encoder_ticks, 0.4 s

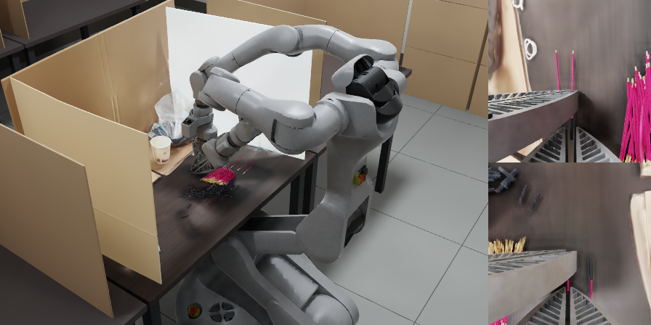R joints 18 1 -150 -54 77 -21 51, 589 -50 17, -1 11 -99, 100 0 -1, 0. L joints -13 -3 129 -92 -98 56 44, 582 -10 21, 68 8 -73, -73 6 -68, 7. Camera -581 1275 1230, 49 -67 -56, -81 -59 0
2254,2058,346,1435,2920,1810,2624,0,1901,2010,3521,998,932,2686,2544,7

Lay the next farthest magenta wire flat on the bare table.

2254,2068,344,1439,2918,1799,2625,0,1883,2025,3514,962,904,2691,2569,6
